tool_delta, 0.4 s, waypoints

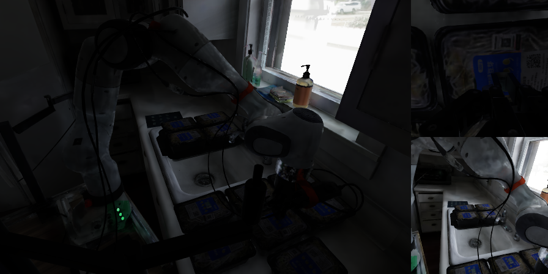R 231 571 462, -1 100 0, -93 -1 -36, 16. Camera 673, 0 53 85, 100 0 0

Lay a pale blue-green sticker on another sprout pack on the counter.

R503497509501500499514
